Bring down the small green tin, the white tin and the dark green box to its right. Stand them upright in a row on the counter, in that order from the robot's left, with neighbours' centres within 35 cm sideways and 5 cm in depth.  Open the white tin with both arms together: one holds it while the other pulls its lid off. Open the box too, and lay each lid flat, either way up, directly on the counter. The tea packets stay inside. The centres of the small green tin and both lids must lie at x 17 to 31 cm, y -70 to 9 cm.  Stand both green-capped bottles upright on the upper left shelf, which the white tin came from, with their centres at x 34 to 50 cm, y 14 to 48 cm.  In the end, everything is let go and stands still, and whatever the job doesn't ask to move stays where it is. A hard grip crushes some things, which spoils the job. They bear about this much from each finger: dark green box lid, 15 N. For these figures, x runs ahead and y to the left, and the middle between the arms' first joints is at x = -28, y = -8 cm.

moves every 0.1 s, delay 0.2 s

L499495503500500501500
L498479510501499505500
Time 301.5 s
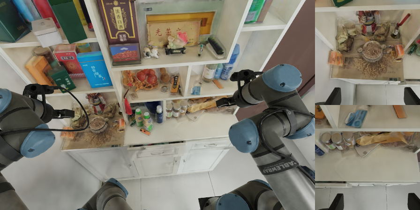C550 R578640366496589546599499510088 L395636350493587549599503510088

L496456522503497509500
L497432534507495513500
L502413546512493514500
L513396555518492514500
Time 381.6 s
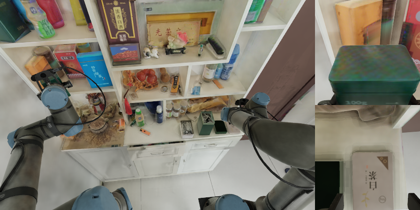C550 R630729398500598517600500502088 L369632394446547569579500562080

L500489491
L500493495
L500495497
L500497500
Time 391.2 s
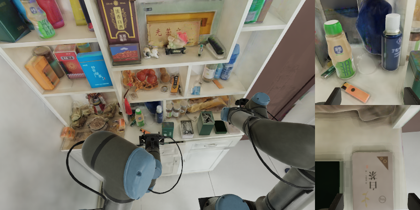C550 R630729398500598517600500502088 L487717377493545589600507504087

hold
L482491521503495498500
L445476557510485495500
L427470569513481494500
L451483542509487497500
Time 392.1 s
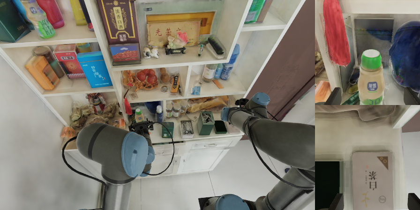C550 R630729398500598517600500502088 L467709395478534591597500523087

hold
L499505503
L499510505
L498514508
L498515507
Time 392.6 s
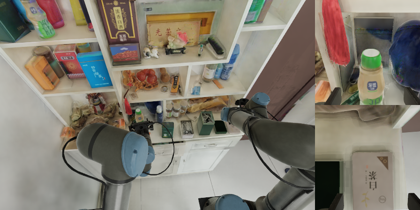C550 R630729398500598517600500502088 L467710396479534591597500523087

L498515508
L498515508
L498514508
L498514508
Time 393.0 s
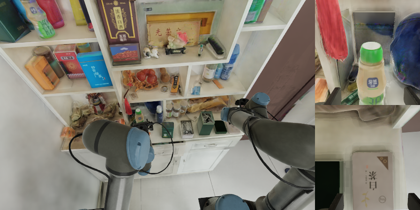C550 R630729398500598517600500502088 L466715399479534591597500523087

L498514509
L497513510
L497511511
L497510513
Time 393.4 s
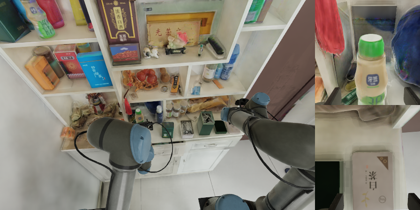C550 R630729398500598517600500502088 L466720402479534591597500523087

L497508514
L496507515
L497506514
L497507515
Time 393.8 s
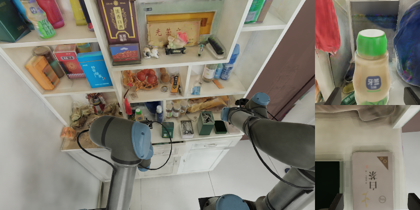C550 R630729398500598517600500502088 L465722406479534591597500523087

L497507512
L497506511
L497505509
L498505509
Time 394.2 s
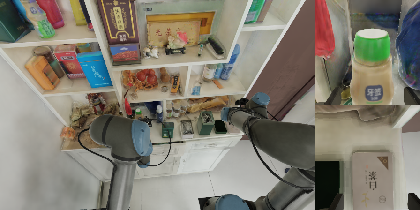C550 R630729398500598517600500502088 L463724411479534591597500523087

L498504505
L500503502
L500501500500500500460
L500501500500500500460
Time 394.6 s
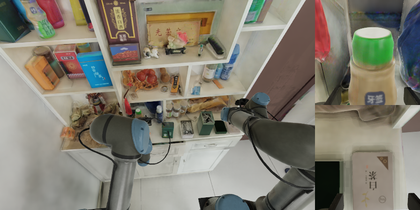C550 R630729398500598517600500502088 L463725414479534591597500523087

L500501500500500500460
L500502500500500500460
L500502500500500500460
L500501500500500500460
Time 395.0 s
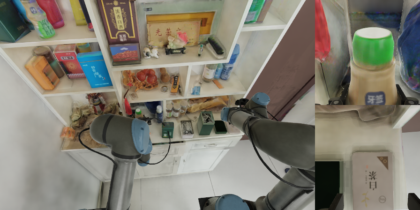C550 R630729398500598517600500502088 L463725414479534592597500523061

L500501500499500500460
hold
hold
hold
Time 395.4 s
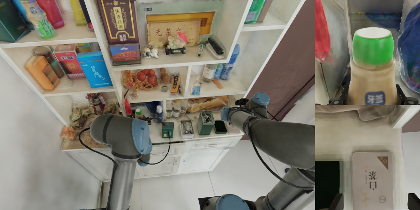C550 R630729398500598517600500502088 L463725414479534592597500523061

hold
L500496499
L500491499
L500486498
L501484498
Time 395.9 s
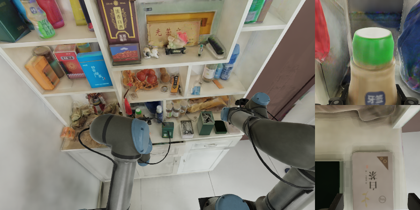C550 R630729398500598517600500502088 L463725414479535591597500523061

L503487493
L505491489
L505495486
L505495487
